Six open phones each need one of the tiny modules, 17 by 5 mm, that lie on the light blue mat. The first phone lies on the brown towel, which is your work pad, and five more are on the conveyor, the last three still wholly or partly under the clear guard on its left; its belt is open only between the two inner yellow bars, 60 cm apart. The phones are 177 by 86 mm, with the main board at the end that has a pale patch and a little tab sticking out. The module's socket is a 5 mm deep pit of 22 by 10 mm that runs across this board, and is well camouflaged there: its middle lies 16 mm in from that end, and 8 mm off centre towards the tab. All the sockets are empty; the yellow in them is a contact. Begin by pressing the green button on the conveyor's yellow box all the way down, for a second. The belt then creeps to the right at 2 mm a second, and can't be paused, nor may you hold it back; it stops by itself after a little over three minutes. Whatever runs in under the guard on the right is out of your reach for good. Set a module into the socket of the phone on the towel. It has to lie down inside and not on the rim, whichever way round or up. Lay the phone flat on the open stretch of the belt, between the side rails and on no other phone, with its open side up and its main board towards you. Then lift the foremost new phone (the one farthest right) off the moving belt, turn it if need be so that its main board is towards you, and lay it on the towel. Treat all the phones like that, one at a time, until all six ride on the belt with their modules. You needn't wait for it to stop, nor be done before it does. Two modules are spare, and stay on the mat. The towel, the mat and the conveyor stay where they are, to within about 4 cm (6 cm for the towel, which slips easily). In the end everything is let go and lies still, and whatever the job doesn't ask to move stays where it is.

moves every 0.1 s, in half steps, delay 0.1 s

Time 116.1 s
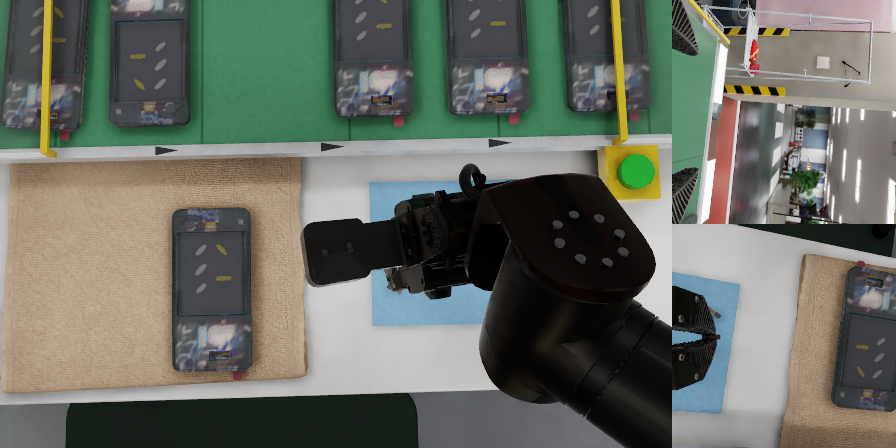C583 R506698260476597496485500599004e569596203 L357669287489504599599492511095e369652137

R453496473500502502497
R451496473e491520507
R444498468500506500497e485524512
R427496460
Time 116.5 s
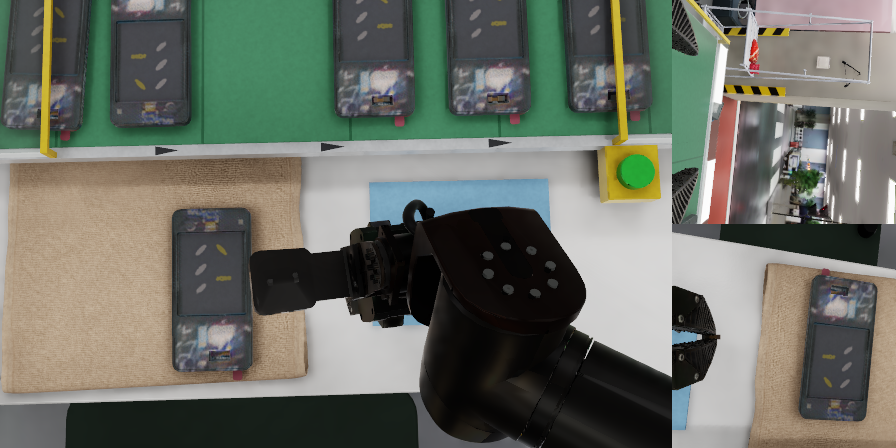C583 R495698254475597497488500599004e567599205 L357669287489504599599492511095e369652137

R451496473500502502497
R453498475500502500497
R444500470500506498497
R427498460
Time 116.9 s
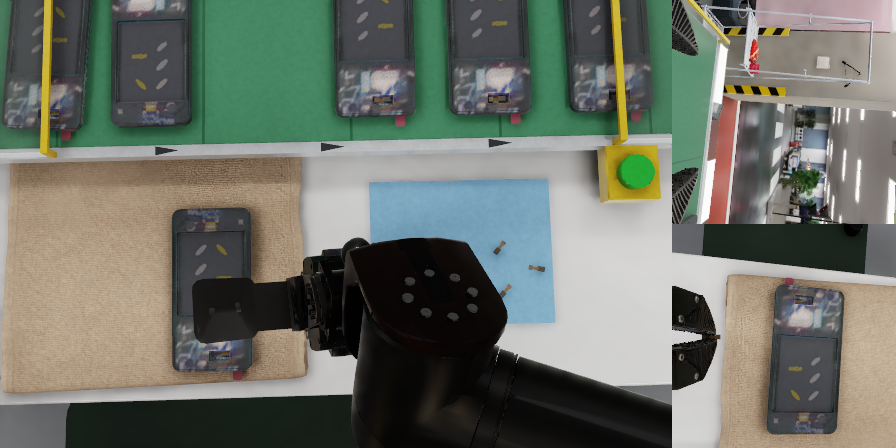C583 R485698248476597498491500600004e563603209 L357669287489504599599492511095e369652137

R453498473500502500497
R457502475500504498497
R455506475502504496497
R449504472500500496497
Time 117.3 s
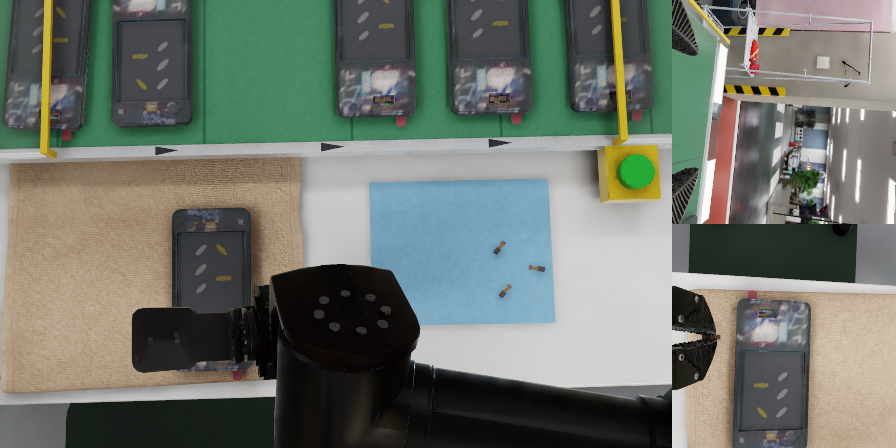C583 R475699242478597499495500600004e556608214 L357669287489504599599492511095e369652137

R461502478500502496497
R470502485
R477502489500502500497
R481502490500502498497
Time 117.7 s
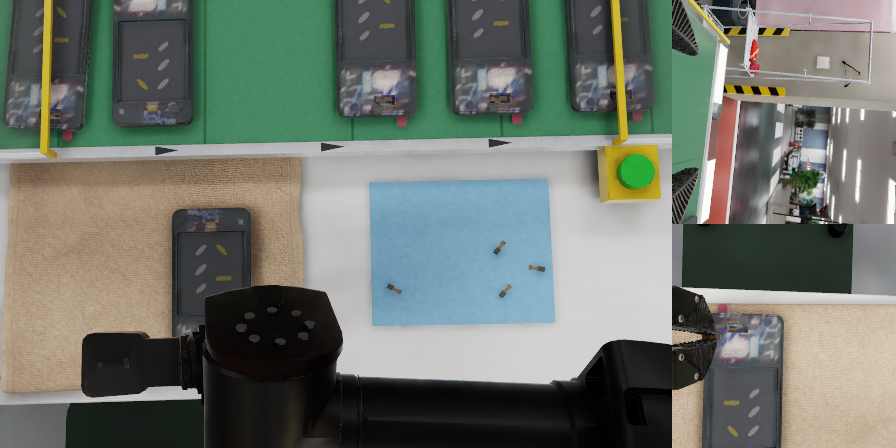C583 R468700238480598499496500600004e548614218 L357669287489504599599492511095e369652137

R481502490
R485502494
R487502495500502498497e481500512
R487502493e477498515
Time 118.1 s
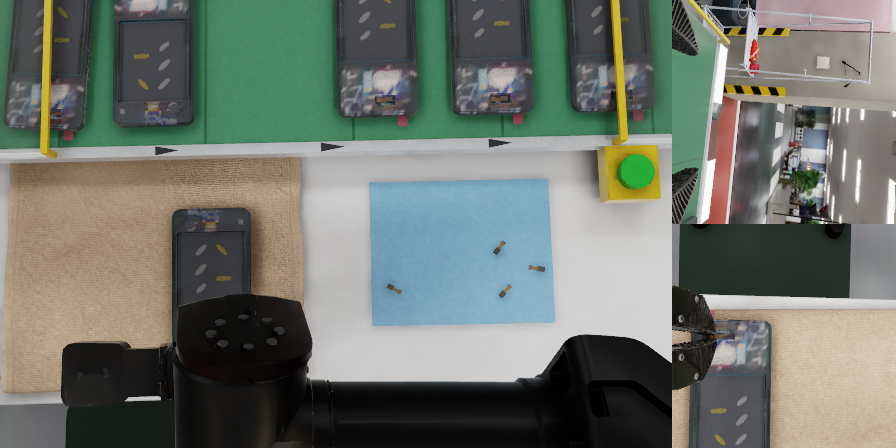C583 R465701236481598499496500600004e545617219 L357669287489504599599492511095e369652137

R488500497502502498497
R494502499
R496500498
Re499490506
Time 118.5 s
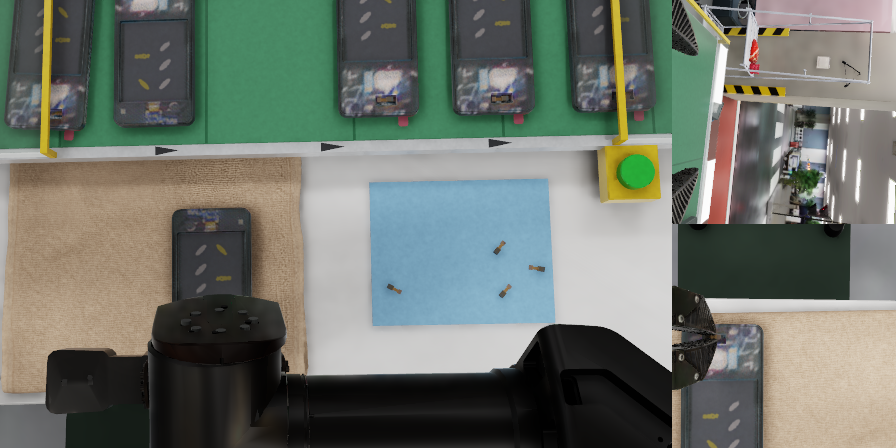C583 R463701235482598500497500600004e542618220 L357669287489504599599492511095e369652137

Re499490506
R503498506
R502500504
hold
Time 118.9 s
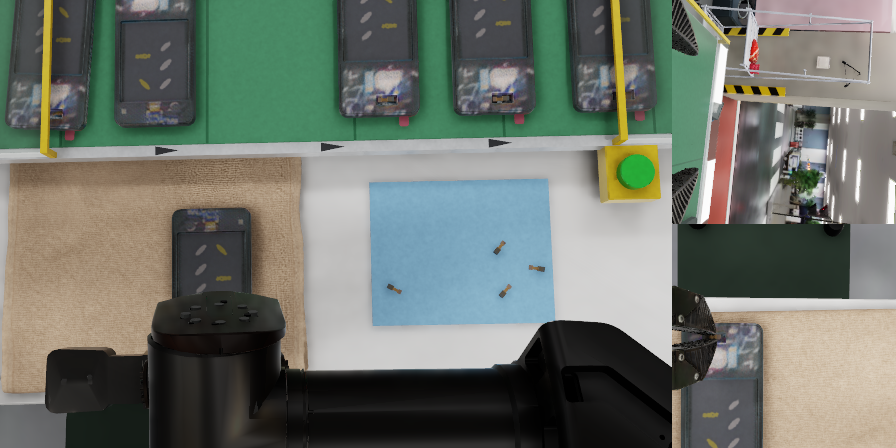C583 R463701235482598500497499600004e542617221 L357669287489504599599492511095e369652137

hold
hold
R500504504
R498508504
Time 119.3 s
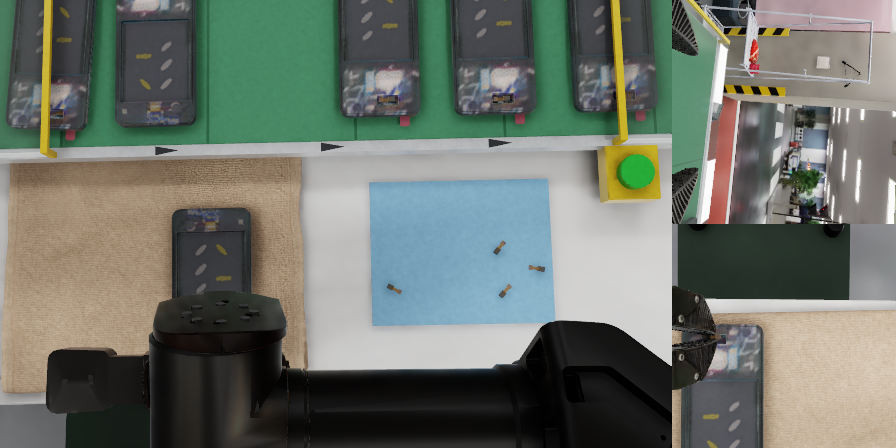C583 R463701235482598500498500600004e542617221 L357669287489504599599492511095e369652137

R500512504
R500512502e495482513
R500510500e496478515
R503506506
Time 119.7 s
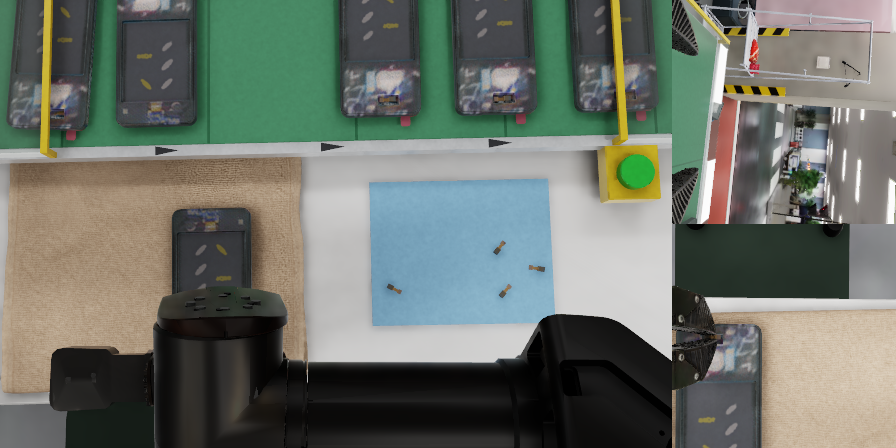C583 R462703235482598500498500600004e542616221 L357669287489504599599492511095e369652137

hold
hold
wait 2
R498500498
R496500498
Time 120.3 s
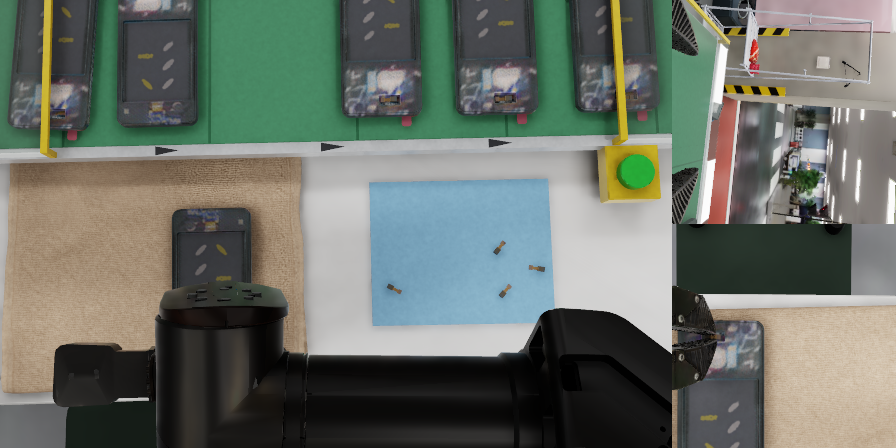C583 R463704236482598500498500600004e542614222 L357669287489504599599492511095e369652137

hold
Re497490508
R500500498498500498514e497490506
R500500502500500498508
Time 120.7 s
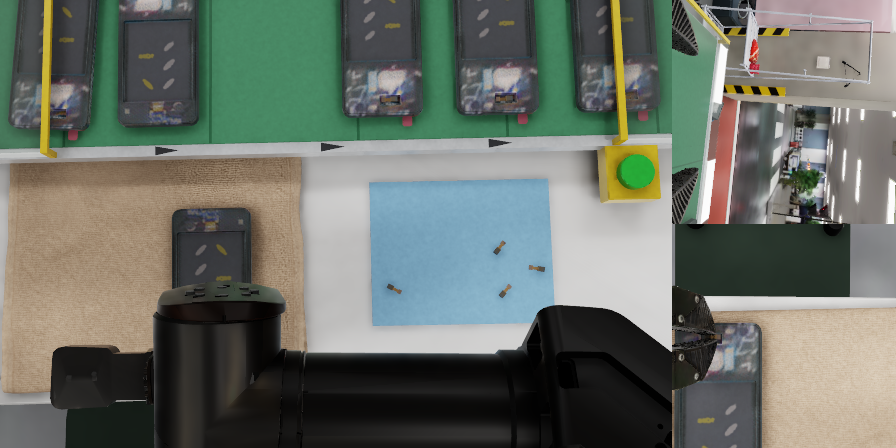C583 R462704235483598499498500600004e541614223 L357669287489504599599492511095e369652137

R498500500500500500505
hold
hold
hold
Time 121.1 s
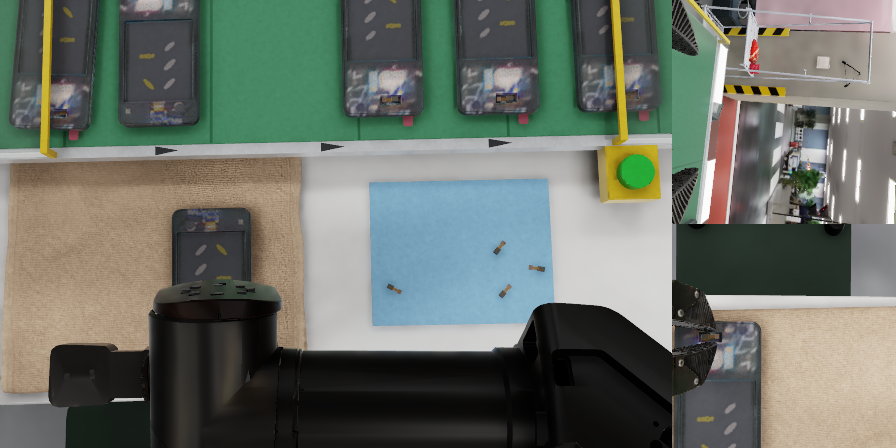C583 R462704236483598499498500600011e541614223 L357669287489504599599492511095e369652137

R500494502500502502500
R500488502
R499482506501510508516
R497480506500518514516e534492482
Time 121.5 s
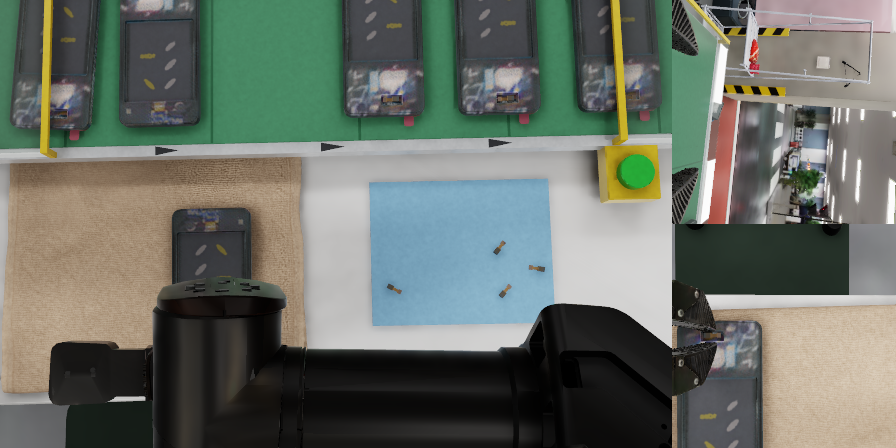C583 R462703236481598500500500600012e542613222 L357669287489504599599492511095e369652137

R497484508500526518530e543498473
R498486514502530520522
R497492510502534516527
R497494506501536510518
